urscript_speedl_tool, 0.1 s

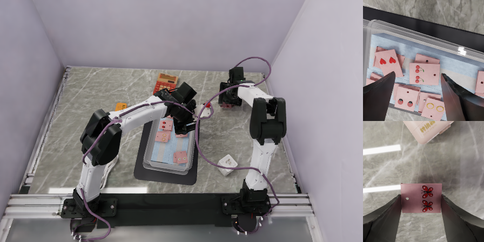R 286 887 683, 2 86 50, 100 3 -9, 55. L 70 816 501, 50 85 17, 12 13 -99, 68. Camera 933, 6 84 54, 100 -7 0

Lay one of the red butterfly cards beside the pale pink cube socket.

speedl(in_tool([-0.031, 0.000, 0.037, 0.00, 0.00, 0.00]), a=5) # right
rq_move(103) # right
speedl(in_tool([-0.012, 0.008, 0.008, 0.00, 0.00, 0.00]), a=5) # left
rq_move(48) # left
